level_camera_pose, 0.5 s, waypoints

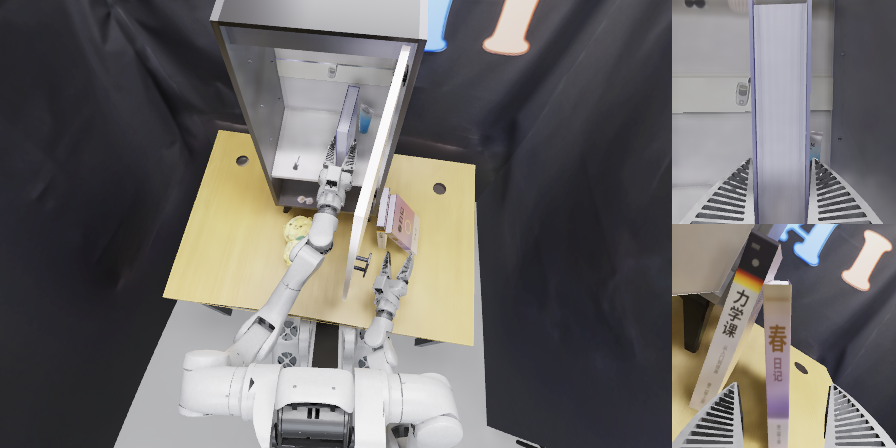R 253 1293 385, 31 22 92, 82 -55 -15, 85. L 36 962 655, 21 3 98, 98 0 -21, 52. Camera 1420, 1 93 37, 100 -1 0
R563823346531522592582445485085 L509740414521503598598500479052

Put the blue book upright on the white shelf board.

R563823347532521592582445485086 L509740414521503598598500479011
